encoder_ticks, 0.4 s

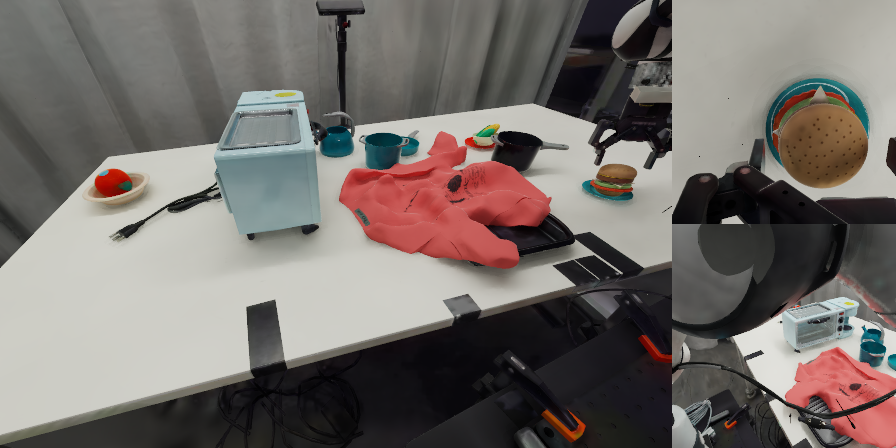R joints -45 39 -2 -92 -2 119 3, 427 -468 70, -20 11 -97, 74 67 -7, 89. Camera 138 385 399, 73 -28 -62, -39 -92 -4
1541,2494,2024,1000,2024,3404,2085,89

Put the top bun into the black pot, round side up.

1541,2498,2024,986,2023,3437,2083,89
